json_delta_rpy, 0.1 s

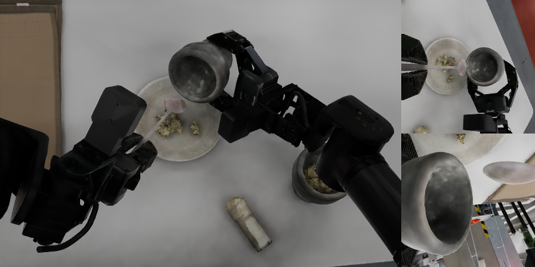R 633 -121 78, 70 62 -36, 50 -6 86, 90. L 423 -6 165, 54 -38 -75, -56 -83 1, 9. Camera 148 4 915, 36 -13 -92, -5 -99 12

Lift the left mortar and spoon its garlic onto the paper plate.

{"right": {"grip": 0.52}, "left": {"position": {"x": -0.3, "y": 0.3, "z": -2.1}, "rotation": {"roll": 0.1, "pitch": 0.1, "yaw": 0.0}, "grip": 0.00}}
